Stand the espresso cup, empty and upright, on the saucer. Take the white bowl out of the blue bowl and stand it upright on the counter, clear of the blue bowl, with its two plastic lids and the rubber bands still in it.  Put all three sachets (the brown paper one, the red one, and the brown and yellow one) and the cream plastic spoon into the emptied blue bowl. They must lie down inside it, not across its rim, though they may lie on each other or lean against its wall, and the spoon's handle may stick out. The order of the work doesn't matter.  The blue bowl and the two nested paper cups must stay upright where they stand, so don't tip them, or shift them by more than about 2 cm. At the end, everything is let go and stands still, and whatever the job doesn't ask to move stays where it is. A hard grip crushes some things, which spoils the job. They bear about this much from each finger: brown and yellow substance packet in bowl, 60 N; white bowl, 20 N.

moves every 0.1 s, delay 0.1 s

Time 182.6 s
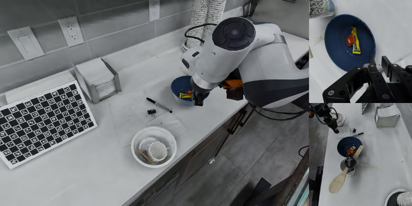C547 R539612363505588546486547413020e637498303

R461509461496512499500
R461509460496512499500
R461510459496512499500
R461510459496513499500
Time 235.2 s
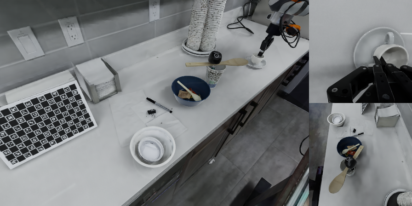C547 R660630466485598486427479435005e657529361

R500505503
R500505503
R500505502
R500505502
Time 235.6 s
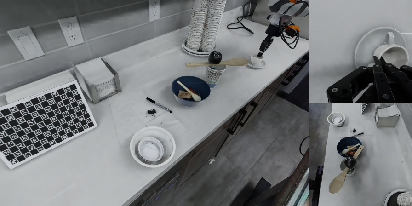C547 R660631466484598486427479435005e657530362

R500505502
R500505502
R500505502
R500505502
R500505502
R500505502
R500505501
R500505501
R500505500
R500505500
R500505500500501500519
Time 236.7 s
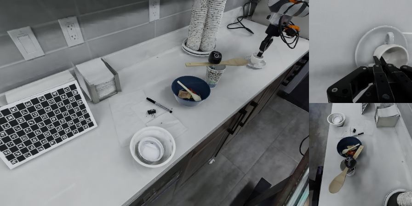C547 R660631467484598486427479435005e657531362

R500505500500501500519
R500505500499500500518
R500501499499500500508
R500496499
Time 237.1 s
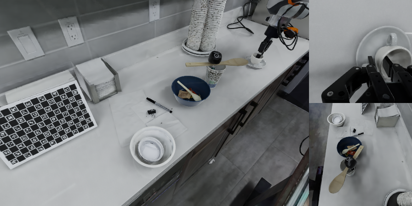C547 R660634467484598486427479435024e657531363

R500492499
R500492499
R500494497
R500496496
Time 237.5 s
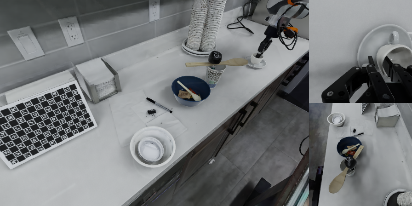C547 R660634468484598487427480435024e657532363

R500497495
R500497495
R501492497
R501488499
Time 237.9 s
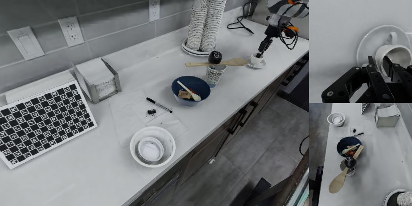C547 R660633468484598486427479435024e657532363

R503480501
R505475503
R506464504
R507456505
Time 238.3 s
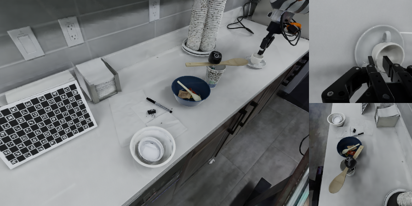C547 R660627468483597486428478435024e658530362

R506448504
R506443503
R505460502500501497500
R505479502500501496500
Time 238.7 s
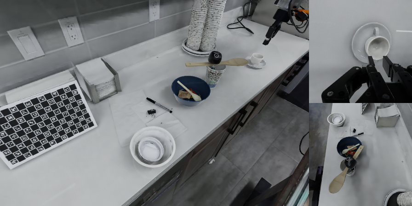C547 R661611468481597486428477435024e659528360

R506496501500501496500
R506506501499500496500
R506508501499500496500
R506508501499500496500
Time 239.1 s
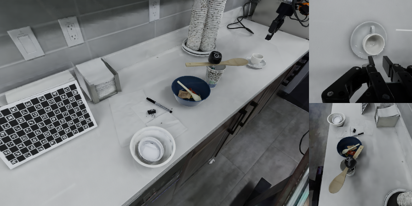C547 R661606468481597487428477435024e659526359

R504507502499500497500
R502505502
R500502503
R499499503
